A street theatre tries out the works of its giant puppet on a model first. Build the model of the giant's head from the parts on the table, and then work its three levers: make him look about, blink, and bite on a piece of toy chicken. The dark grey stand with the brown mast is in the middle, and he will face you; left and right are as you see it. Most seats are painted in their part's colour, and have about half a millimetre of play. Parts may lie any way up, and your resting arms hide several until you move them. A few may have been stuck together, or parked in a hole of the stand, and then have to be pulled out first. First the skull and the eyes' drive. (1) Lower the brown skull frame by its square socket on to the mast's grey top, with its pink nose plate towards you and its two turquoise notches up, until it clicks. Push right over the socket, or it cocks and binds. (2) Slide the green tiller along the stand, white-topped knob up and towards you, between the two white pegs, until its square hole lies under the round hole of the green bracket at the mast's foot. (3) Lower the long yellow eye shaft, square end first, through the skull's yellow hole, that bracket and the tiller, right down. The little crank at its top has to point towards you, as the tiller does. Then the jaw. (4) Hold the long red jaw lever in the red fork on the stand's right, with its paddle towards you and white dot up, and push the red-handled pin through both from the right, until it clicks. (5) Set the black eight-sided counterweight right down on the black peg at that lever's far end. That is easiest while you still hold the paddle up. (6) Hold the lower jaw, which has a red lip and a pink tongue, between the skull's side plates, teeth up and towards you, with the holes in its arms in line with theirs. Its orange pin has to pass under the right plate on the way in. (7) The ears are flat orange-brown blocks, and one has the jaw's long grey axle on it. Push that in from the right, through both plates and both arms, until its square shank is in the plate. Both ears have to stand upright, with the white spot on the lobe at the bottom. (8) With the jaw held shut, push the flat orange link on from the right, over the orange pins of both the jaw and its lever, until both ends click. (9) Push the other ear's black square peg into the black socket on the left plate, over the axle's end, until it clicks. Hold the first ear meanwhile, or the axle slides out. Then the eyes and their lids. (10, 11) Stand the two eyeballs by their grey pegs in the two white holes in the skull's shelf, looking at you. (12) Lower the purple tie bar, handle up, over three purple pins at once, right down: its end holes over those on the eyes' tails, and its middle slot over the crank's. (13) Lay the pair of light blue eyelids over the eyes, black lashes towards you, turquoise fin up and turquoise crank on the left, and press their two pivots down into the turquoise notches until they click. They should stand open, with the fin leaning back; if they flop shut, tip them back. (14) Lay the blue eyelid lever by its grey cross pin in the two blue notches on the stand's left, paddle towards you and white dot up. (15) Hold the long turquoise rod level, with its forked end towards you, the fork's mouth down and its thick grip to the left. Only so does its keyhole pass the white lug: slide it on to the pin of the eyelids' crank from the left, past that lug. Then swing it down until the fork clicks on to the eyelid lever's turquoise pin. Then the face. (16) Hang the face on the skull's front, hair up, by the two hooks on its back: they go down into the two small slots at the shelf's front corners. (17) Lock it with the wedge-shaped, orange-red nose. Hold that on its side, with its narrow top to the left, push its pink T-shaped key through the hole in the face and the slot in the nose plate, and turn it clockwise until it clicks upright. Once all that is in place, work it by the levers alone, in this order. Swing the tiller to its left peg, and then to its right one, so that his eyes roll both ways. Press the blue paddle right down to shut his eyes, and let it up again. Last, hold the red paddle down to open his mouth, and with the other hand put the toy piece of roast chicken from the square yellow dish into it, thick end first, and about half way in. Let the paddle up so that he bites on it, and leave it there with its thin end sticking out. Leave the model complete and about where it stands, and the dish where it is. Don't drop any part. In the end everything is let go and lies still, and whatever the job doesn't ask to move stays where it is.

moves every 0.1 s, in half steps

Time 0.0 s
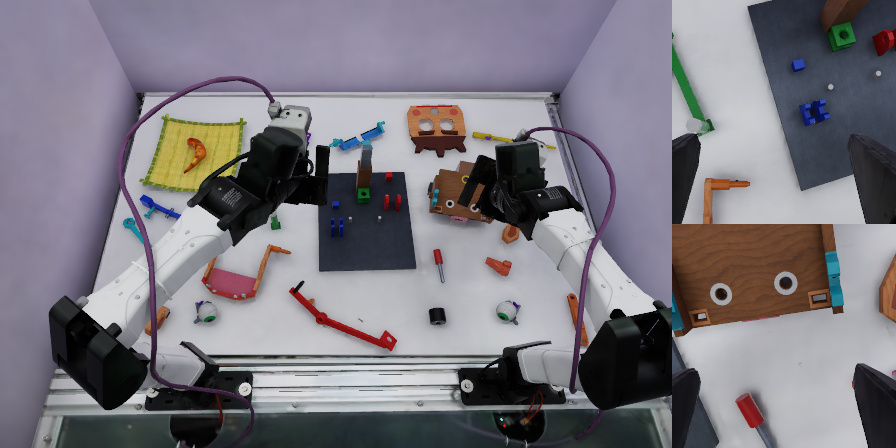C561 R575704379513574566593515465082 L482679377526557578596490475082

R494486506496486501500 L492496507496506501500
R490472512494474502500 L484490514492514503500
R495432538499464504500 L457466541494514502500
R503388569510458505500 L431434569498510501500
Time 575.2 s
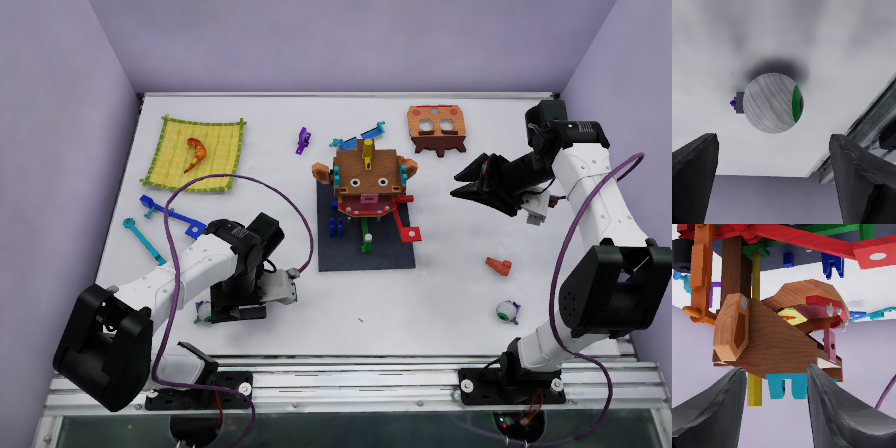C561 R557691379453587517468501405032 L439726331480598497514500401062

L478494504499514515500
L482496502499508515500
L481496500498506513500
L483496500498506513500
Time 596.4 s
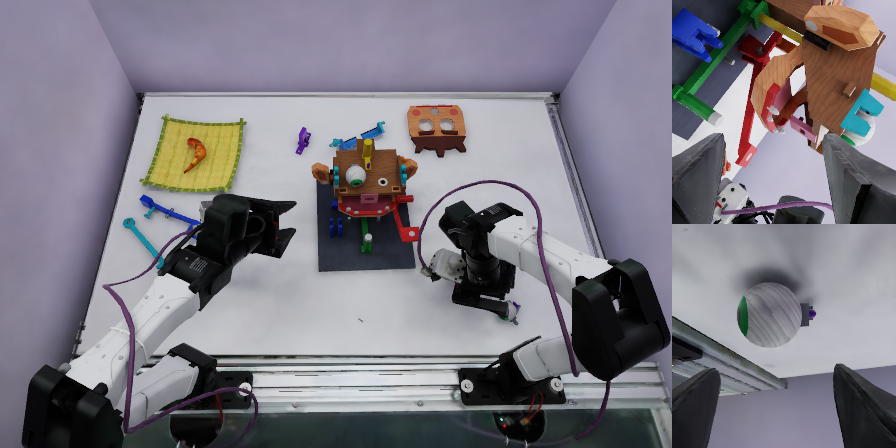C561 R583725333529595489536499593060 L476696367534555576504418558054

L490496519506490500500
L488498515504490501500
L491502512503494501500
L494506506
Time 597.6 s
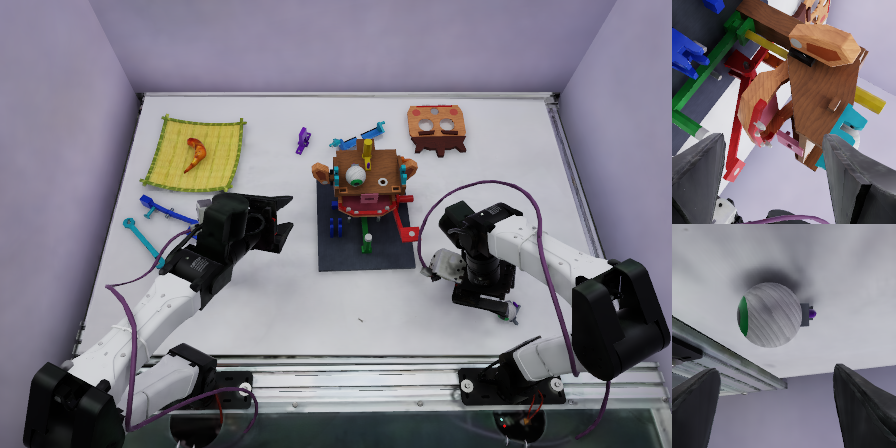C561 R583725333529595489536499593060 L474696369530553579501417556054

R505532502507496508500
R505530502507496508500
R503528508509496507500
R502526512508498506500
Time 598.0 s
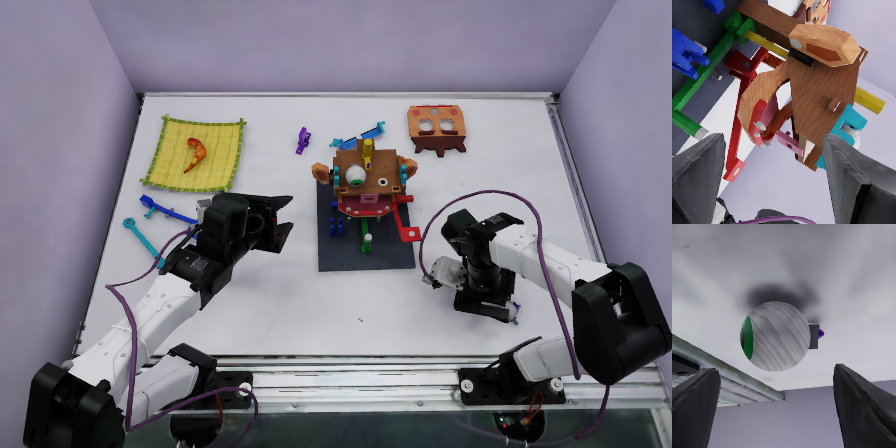C561 R584730331528595491533499594060 L474696369530553579501417556054

R503524509506500504500
R505522507
R505518507
R506520504
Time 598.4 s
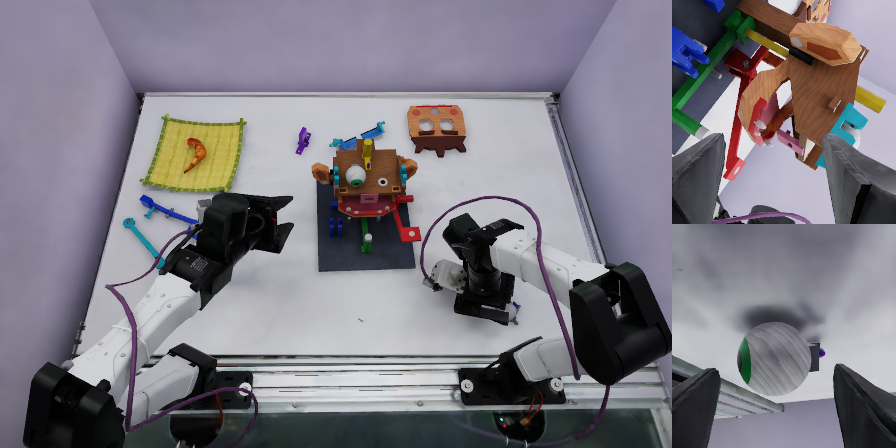C561 R585733331528596492533498594060 L474696369531553579501417556054

R506518504
R506516504501502502500
R505516502
R505514502
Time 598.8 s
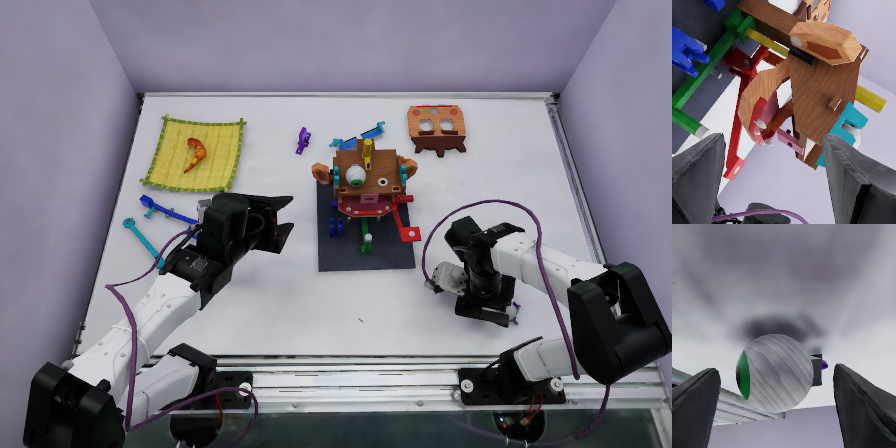C561 R586735331527596492533498594060 L474696369531553579501417556054

R503510501
R501506504
R501504504
R501504504
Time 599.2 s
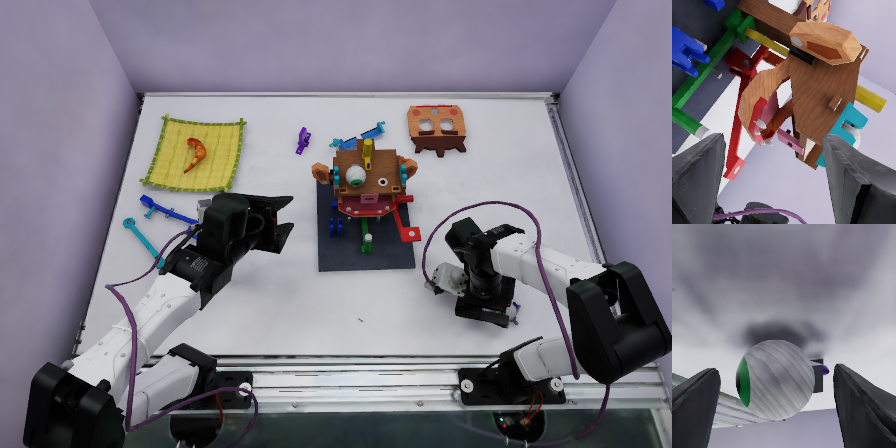C561 R586736331527596492533498594060 L474696369531553579501417556054

R501502504
hold
hold
hold
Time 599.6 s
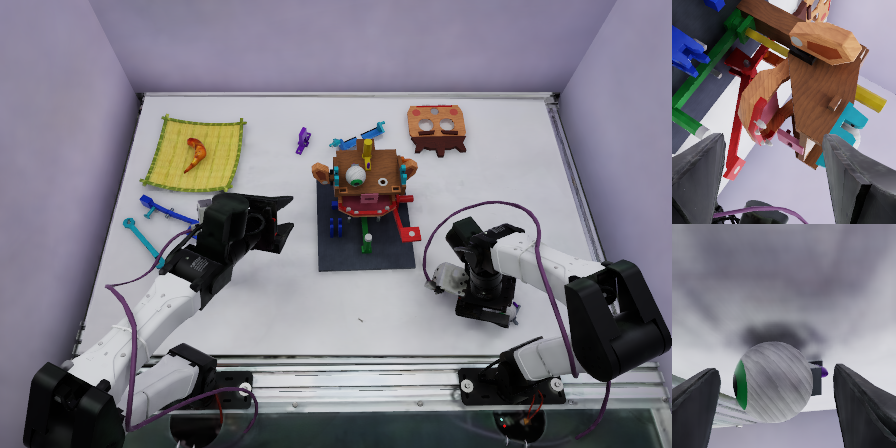C561 R587736331527596492534499594060 L474696369531553579501417556054

hold
R498500501500500500460
R498500501500500500460
R498500501500500500460
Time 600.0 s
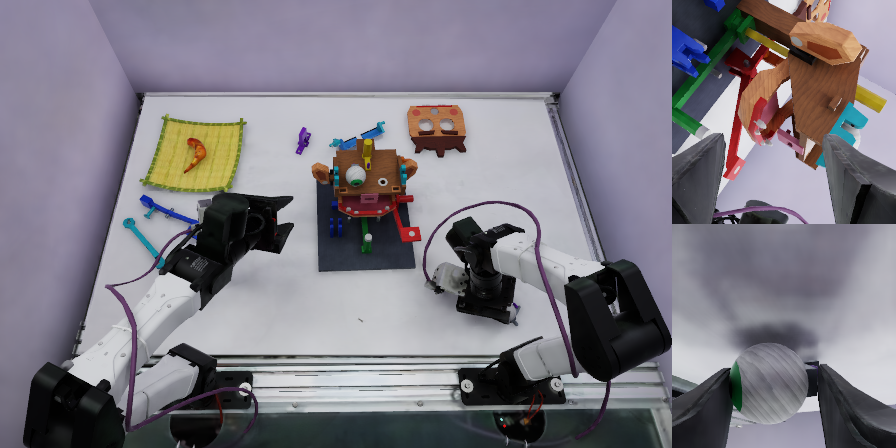C561 R587737331527596492534499594043 L474696369531553579501417556054

R498500501500500500460
R498500501500500500460
R498500501500500500460
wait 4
R502478493496500501490
R503456484492500501490
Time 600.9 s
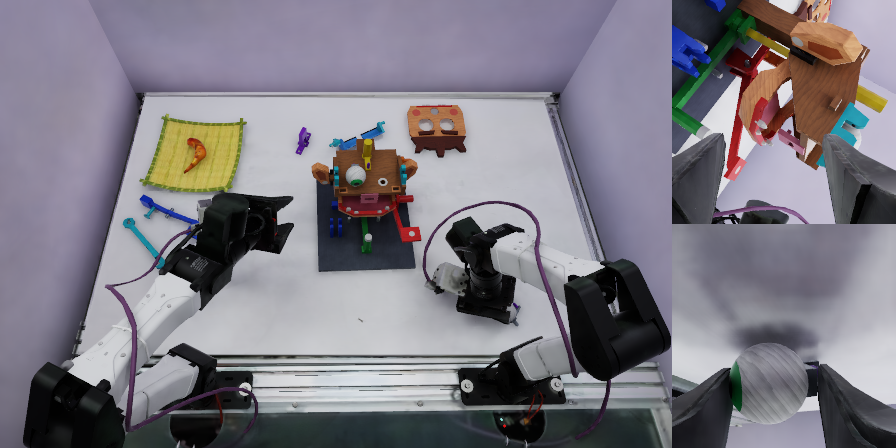C561 R587736331527596491534499594043 L474696369531554579501417556054

R489438493493498509490
R475424507497496516490
R449408535506492530490
R432398552510488541490
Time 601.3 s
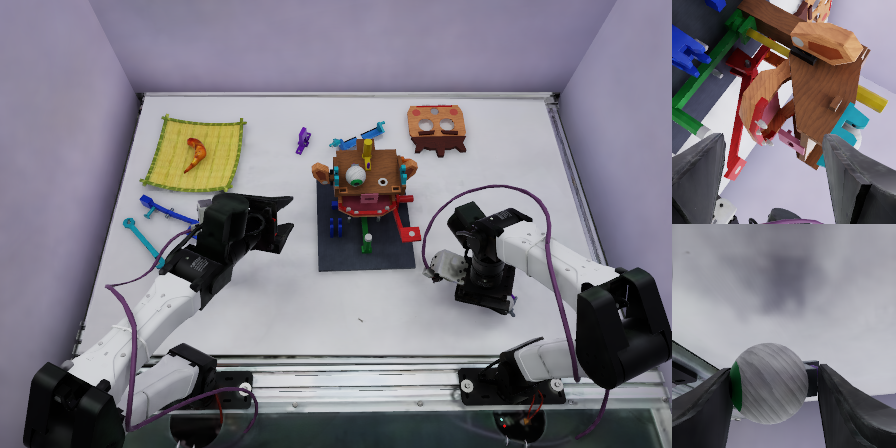C561 R583729333521597491533501594043 L474696369531554579501417556054

R415386566518484549490
R407380572521482554490
R402382569521480554490
R395386569523478553490
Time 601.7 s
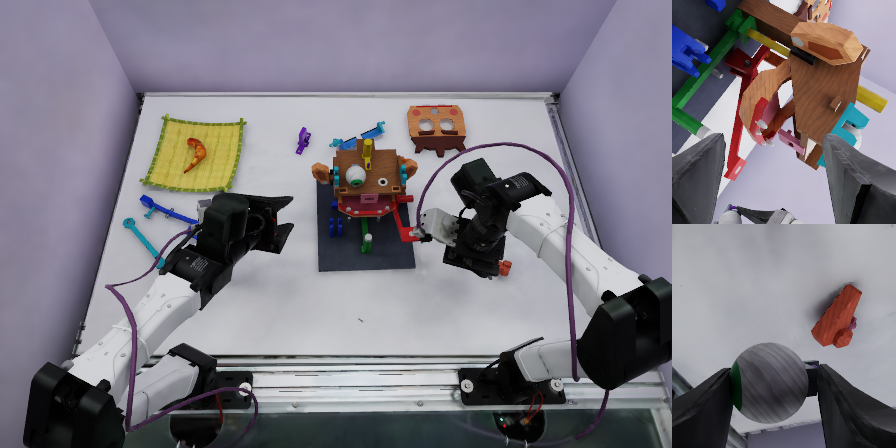C561 R568710349494600507526495596043 L474696369531554579501417556054

R390392567521474554490
R386398567521472552490
R380394562521468552490
R377386559525466553490
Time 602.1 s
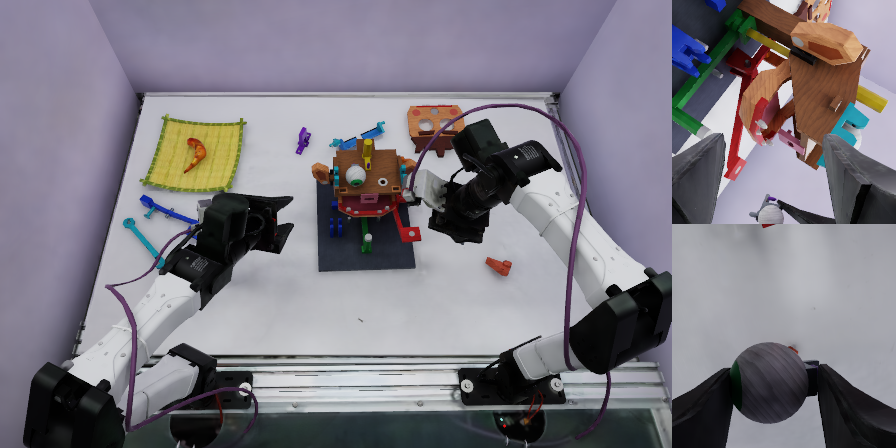C561 R553695360470594516518489598043 L474696369531554579501417556054

R375374553528464554490
R376368546530462555490
R375356553537460557490
R371348561546458558490
